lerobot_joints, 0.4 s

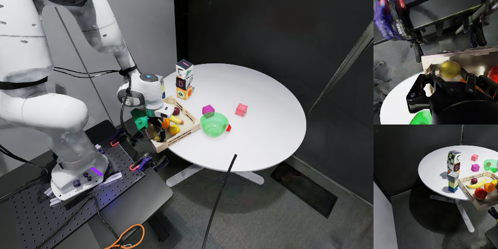R joints 35 21 -25 -158 53 171 -25, 334 -32 38, -4 -4 -100, 28 96 -5, 78. Camera 55 -542 758, 46 48 -75, 73 -69 0
{"j1.pos": 34.9, "j2.pos": 21.5, "j3.pos": -25.1, "j4.pos": -158.2, "j5.pos": 53.4, "j6.pos": 171.1, "j7.pos": -25.5, "grip.pos": 88}

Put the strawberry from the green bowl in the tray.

{"j1.pos": 56.1, "j2.pos": 6.8, "j3.pos": -59.6, "j4.pos": -158.9, "j5.pos": 16.5, "j6.pos": 155.7, "j7.pos": 0.3, "grip.pos": 87}
